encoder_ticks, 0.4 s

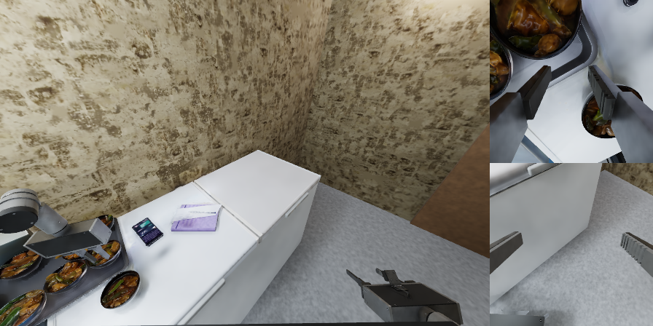R joints 64 -69 -70 -139 29 65 2, 390 -390 103, 77 2 -64, 3 -100 0, 92. L joints -127 -15 144 -122 -69 76 -58, 443 506 113, 10 -5 -99, 23 -97 7, 35. Torso joints 655. Base. Camera 136 -1 679, 86 0 -52, -1 -100 -1
2774,1258,1257,468,2373,2789,2066,92,607,1882,3689,659,1260,2918,1391,35,655,0,0,2048

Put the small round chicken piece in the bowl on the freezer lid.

2774,1258,1257,468,2373,2789,2066,92,629,1845,3711,658,1406,2954,1136,35,655,0,0,2048
